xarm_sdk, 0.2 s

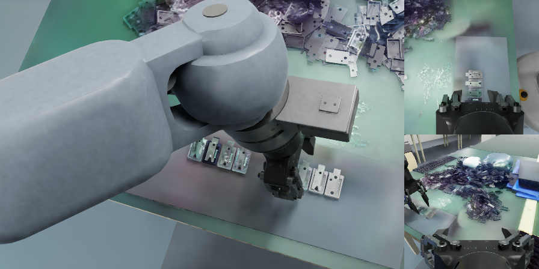R 300 -345 162, 79 19 -58, 23 -97 0, 103. L 453 -93 23, -9 -30 -95, -97 25 1, 54. Camera 309 -17 697, 27 8 -96, 3 -100 -7
right.set_servo_cartesian([300.4, -345.1, 162.0, 179.7, -54.5, 13.6])
right.set_gripper_position(850)
left.set_servo_cartesian([452.8, -93.1, 23.3, 179.4, -18.2, -104.4])
left.set_gripper_position(442)

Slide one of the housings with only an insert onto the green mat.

left.set_servo_cartesian([454.5, -91.6, 23.5, 179.7, -18.0, -104.5])
left.set_gripper_position(445)
